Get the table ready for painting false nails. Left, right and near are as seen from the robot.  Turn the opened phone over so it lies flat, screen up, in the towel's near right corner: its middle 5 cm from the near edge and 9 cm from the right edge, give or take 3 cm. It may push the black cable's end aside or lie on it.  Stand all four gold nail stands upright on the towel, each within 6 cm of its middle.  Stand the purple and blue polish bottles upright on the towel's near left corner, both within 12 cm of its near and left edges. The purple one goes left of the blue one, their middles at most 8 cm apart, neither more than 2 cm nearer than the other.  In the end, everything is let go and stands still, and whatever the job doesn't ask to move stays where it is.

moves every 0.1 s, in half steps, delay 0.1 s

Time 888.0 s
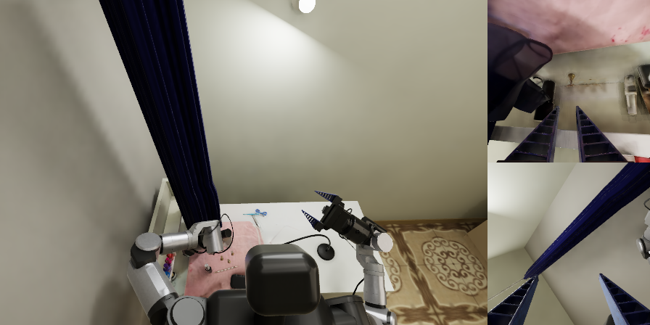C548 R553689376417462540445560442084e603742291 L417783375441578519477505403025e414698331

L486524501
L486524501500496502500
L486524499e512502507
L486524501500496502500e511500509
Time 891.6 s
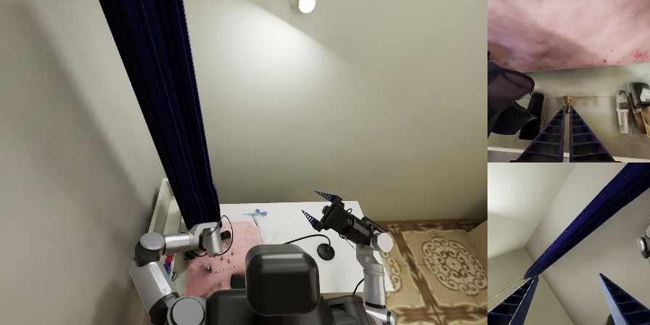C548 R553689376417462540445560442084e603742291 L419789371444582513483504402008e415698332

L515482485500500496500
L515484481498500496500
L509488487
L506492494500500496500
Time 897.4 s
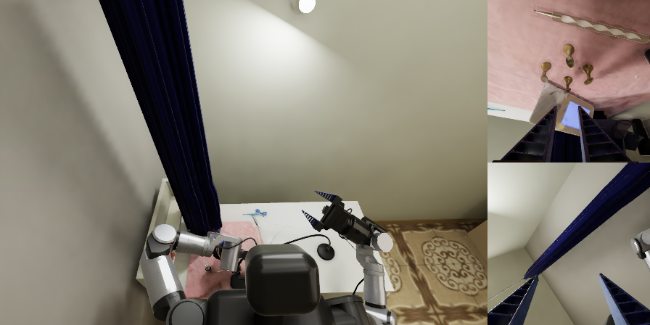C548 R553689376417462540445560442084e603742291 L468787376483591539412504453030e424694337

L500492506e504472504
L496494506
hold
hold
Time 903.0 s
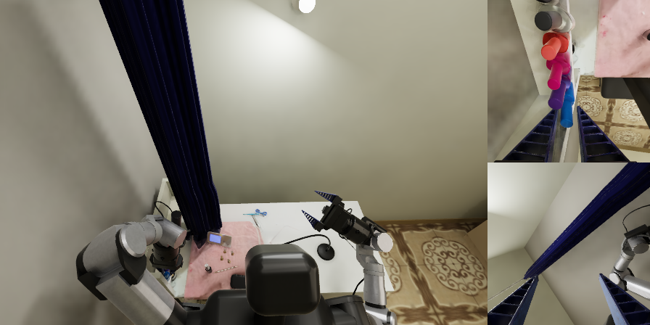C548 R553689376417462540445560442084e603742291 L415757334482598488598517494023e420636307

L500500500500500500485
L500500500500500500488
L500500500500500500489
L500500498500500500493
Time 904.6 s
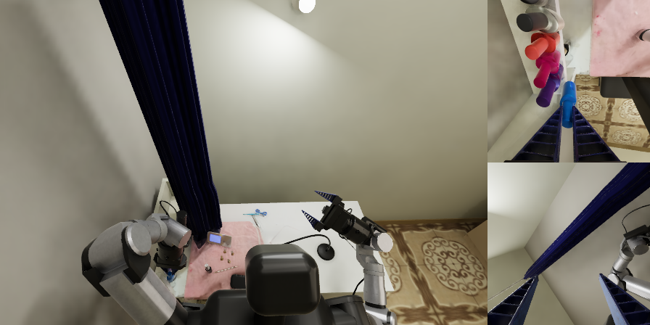C548 R553689376417462540445560442084e603742291 L419757334481597486598518494015e423636309

L510494503498498504490
L516488501496498506490
L510492503
hold
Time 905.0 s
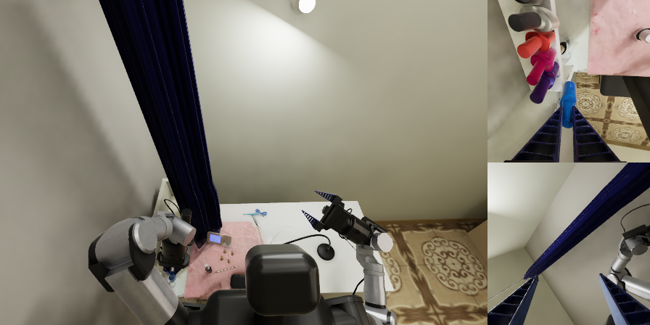C548 R553689376417462540445560442084e603742291 L422756334479596484598520494015e425636311

hold
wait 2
L514514503500490498490e505506512
L552548508503464490490e515524539
L589586515505438484490e523544568
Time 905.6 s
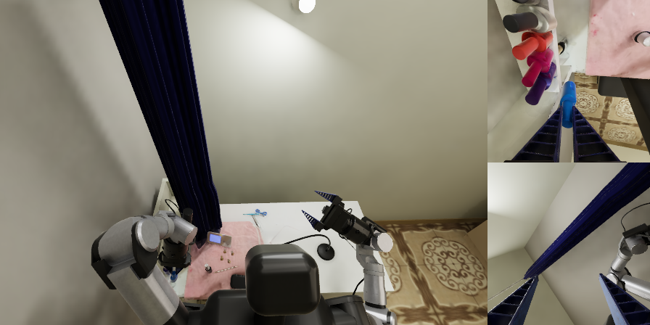C548 R553689376417462540445560442084e603742291 L426760335484597483598517507015e427639316

L605606516505424482490e526564580
L597602511503426486490e523568572
L564572505501450492490e514552547
L528532502498482496490e506524521
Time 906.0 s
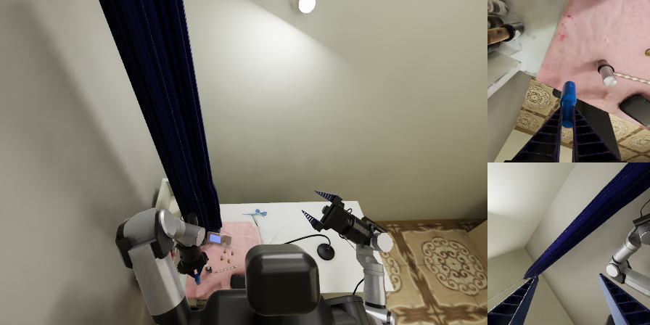C548 R553689376417462540445560442084e603742291 L445779337502598482584508553015e431648327

L506508502
hold
hold
hold
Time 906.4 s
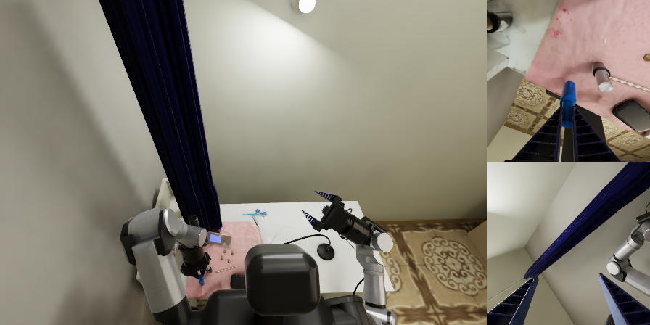C548 R553689376417462540445560442084e603742291 L445780338503598482584507554015e432651330

L502508500500500502490
L506518500
L508524501500498502490
L506524502
L504520502e491520509
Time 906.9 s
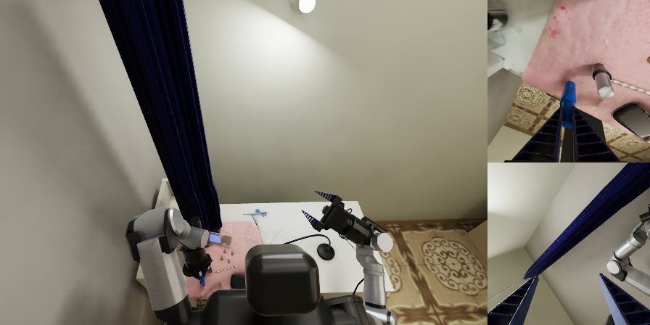C548 R553689376417462540445560442084e603742291 L446784338502598481584509554015e434653332

L502518502e486518505
L502512500
L500508500
hold
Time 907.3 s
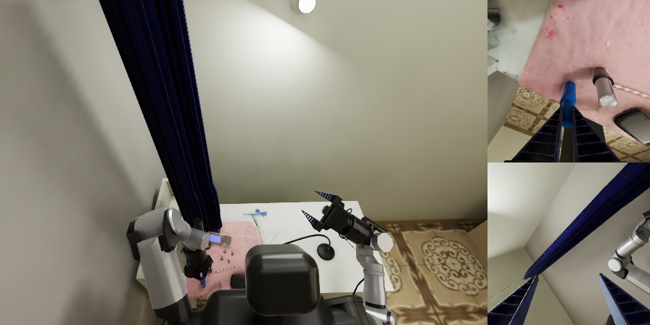C548 R553689376417462540445560442084e603742291 L447786338502598481583509555015e433656333

hold
L502500502500500502516
L502500502500500502516
L500500502500500500513e490502497
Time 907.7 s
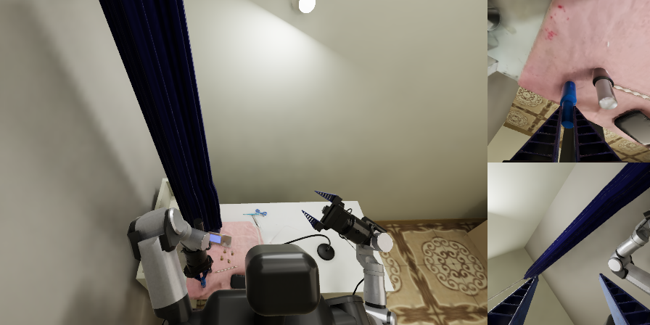C548 R553689376417462540445560442084e603742291 L447787338501598481583510554028e433656333

Le488502497
hold
hold
hold
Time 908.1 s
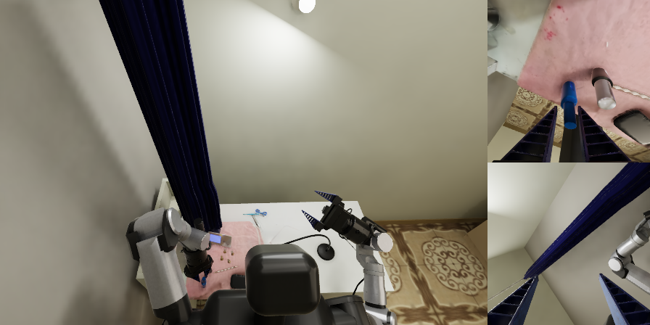C548 R553689376417462540445560442084e603742291 L447787338501598481583509555030e432656333

L500492500
L500482502
L502476504
L502476506
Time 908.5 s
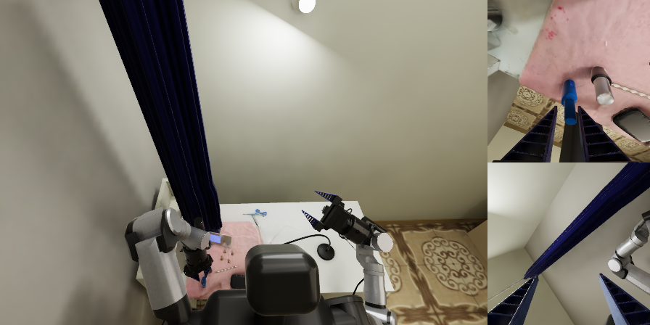C548 R553689376417462540445560442084e603742291 L447784339501598481583510555030e431655331

L500476506e469492482
L500476506502502498500e463494479
L502476502500502494500
L498476498
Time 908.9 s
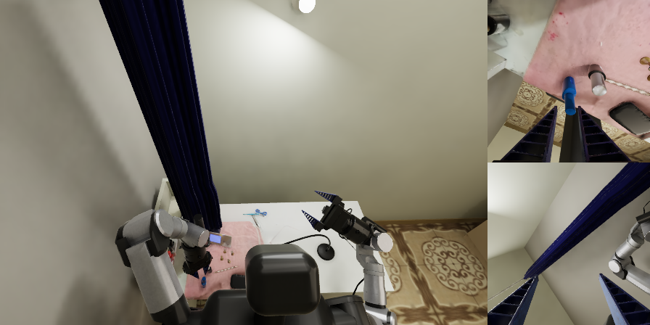C548 R553689376417462540445560442084e603742291 L446779339502598481584508554030e427653329

L498486502
L500494502
hold
hold
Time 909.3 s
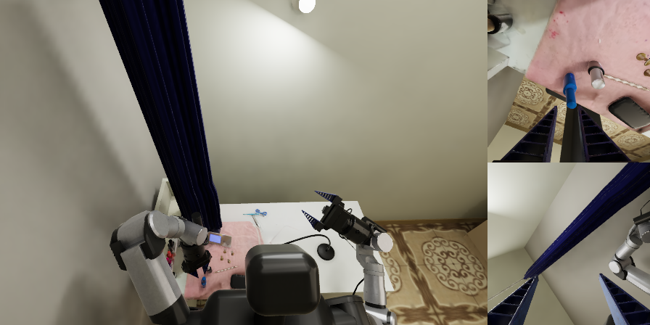C548 R553689376417462540445560442084e603742291 L446777339503598481584508554030e425651326

hold
L492492501502506500500e495492492
L469472508506520504500e496476480
L445446514507536509500e499456466
L429424517507546513500e500444450
L419412514507550515500e497440440
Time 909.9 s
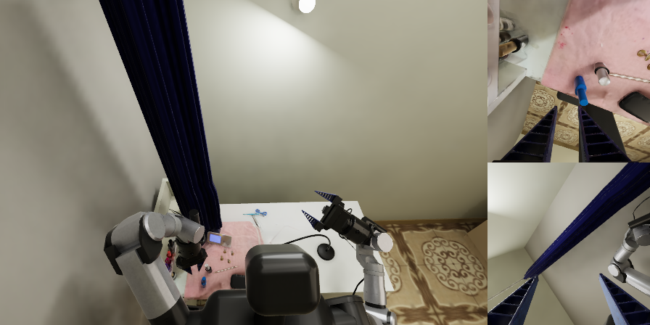C548 R553689376417462540445560442084e603742291 L438770341496599485592510537030e424646322

L421408510505550514500e495444433
L430416503503546514500e495454435
L446432500501536512500e494466447
L466458497500520506500e495482465
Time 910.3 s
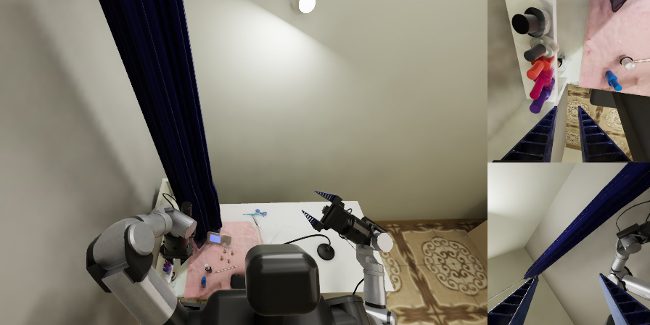C548 R553689376417462540445560442084e603742291 L422751343480598492598520501030e424636309

L486484499500508502500e497492486
L496498500
hold
hold
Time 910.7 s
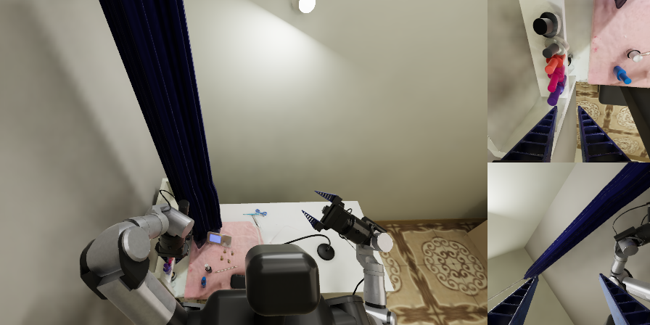C548 R553689376417462540445560442084e603742291 L420749342479598492598520497030e422634306

hold
L490500497500500498500
L480502497500500494500
L472504498503498492500
L472506500503498490500
L478514500503500490500
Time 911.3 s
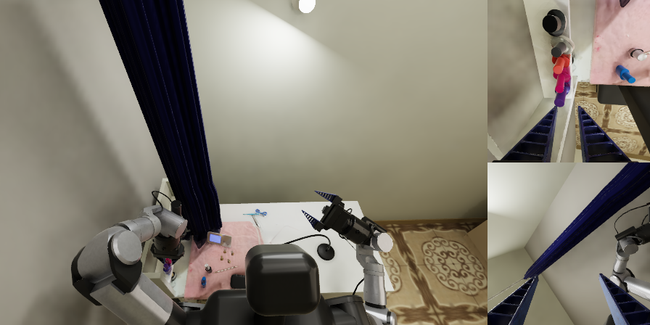C548 R553689376417462540445560442084e603742291 L416750342485599493599515497030e417636303

L482520503503500490500
L490526501501500490500
L494528500500498494500
L496526498
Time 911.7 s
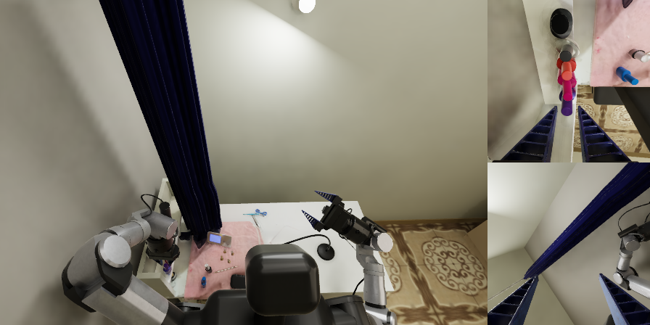C548 R553689376417462540445560442084e603742291 L413754342491599494600509497030e412639302

L498522498500500498500
L500514496
L500508498
hold
